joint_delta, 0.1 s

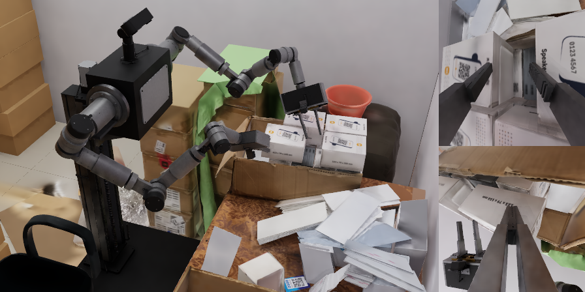R joints 146 -103 -109 -77 33 84 126, 495 67 234, 43 67 -61, -88 17 -44, 0. L joints -147 -92 116 -78 -34 92 54, 640 176 273, 43 -43 -79, -90 -10 -43, 47. Camera 872 -1473 1331, -28 78 -56, 94 34 0

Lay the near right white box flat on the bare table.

L509501502469499523484501
